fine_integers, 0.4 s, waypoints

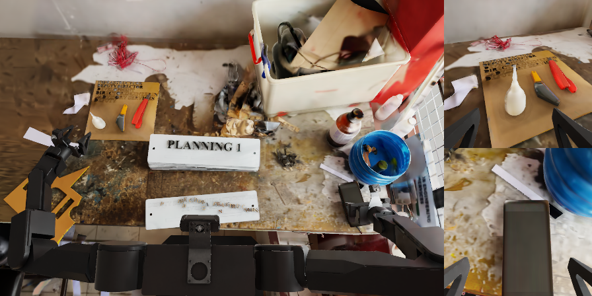R 225 -551 123, 56 10 -83, 16 -99 -1, 99. L 489 496 123, 90 -35 -25, -36 -93 0, 75. Camera -7 -44 1234, 37 -1 -93, 1 -100 1
22453,-55072,12274,-29425,-2351,-9086,9870,48865,49576,12279,22830,-4241,17691,7485

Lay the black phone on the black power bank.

22962,-54507,13142,-29225,-2342,-9353,9972,48876,49552,12260,22811,-4216,17693,7534
